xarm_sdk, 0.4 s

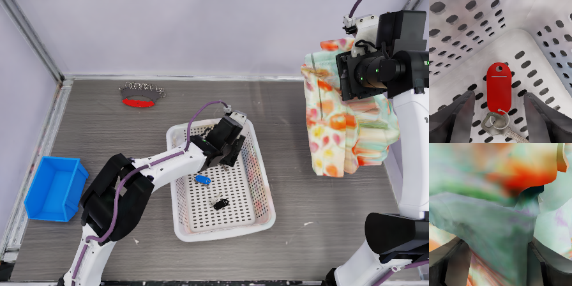R 431 -336 328, 68 -8 -73, 15 -96 24, 44. L 418 -50 24, 58 -29 -76, -44 -90 0, 47. Camera -11 -2 841, 49 -1 -87, 0 -100 1
right.set_servo_cartesian([430.8, -335.7, 327.9, 161.9, -39.8, 20.5])
right.set_gripper_position(415)
left.set_servo_cartesian([417.5, -49.9, 24.4, 179.9, -40.3, -26.0])
left.set_gripper_position(446)

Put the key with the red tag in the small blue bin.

right.set_gripper_position(0)
left.set_servo_cartesian([416.8, -50.1, 20.9, 179.9, -39.9, -26.1])
left.set_gripper_position(382)
